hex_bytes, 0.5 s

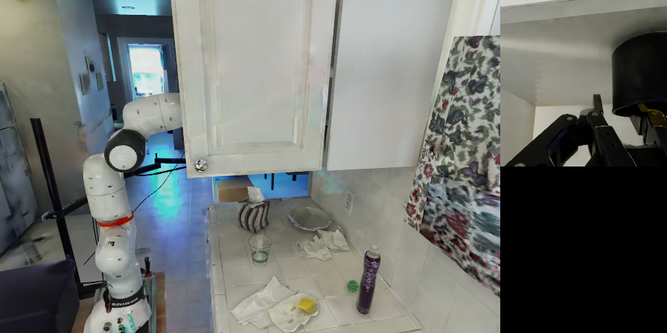R 244 216 956, 77 64 2, -2 0 100, 31. Camera 769, 0 35 94, 100 0 0

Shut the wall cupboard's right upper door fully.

90A7E74D1800800800A35
